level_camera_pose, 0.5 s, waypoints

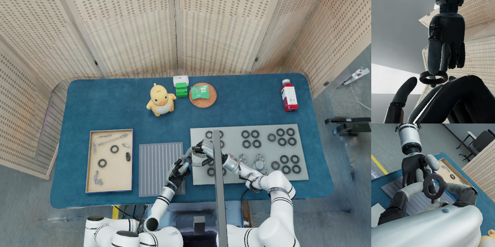R 23 1150 270, -87 34 -35, -49 -53 69, 37, tips 23 97 116, 18 129 142, -2 80 88, -16 86 79, -35 85 78. L 14 1154 265, 51 -64 58, 14 73 67, 53, tips -8 84 128, 4 128 154, 10 74 84, 22 85 73, 39 88 65. Camera 1342, 0 93 36, 100 0 0
R506788317413534465451447569037t500500500i500500500m500500500r500500500l500500500 L503788316551436558514573567053t500500500i500500500m500500500r500500500l500500500

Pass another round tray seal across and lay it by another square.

R512785320413534465451447569035 L499790315550437559514573567061i500499500
